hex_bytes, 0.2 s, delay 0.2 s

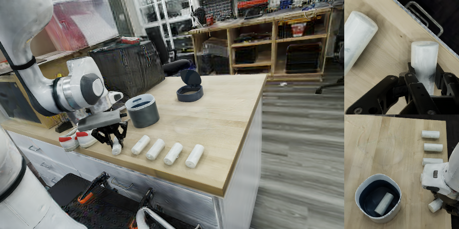R -313 413 598, -1 100 1, -99 -1 -15, 30. Camera 433, -11 48 87, 98 22 0

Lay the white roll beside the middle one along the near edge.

7AA7327D28127ECBE2FFF
